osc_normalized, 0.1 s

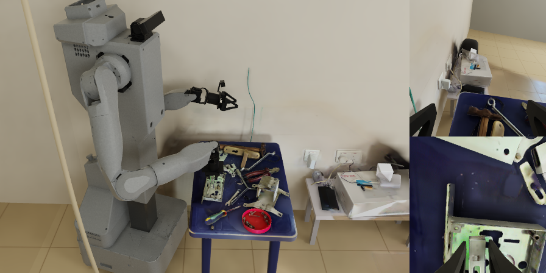R 413 1 18, -7 23 -97, 96 29 0, 22. L 434 308 271, 94 27 -21, 31 -93 19, 89. Camera 860 -1457 1302, -26 78 -56, 95 32 0

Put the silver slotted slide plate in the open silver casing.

[0.007, -0.001, 0.022, 0.000, 0.000, 0.000, 0.50, 0.000, 0.000, 0.000, 0.000, 0.000, 0.000, -0.97]
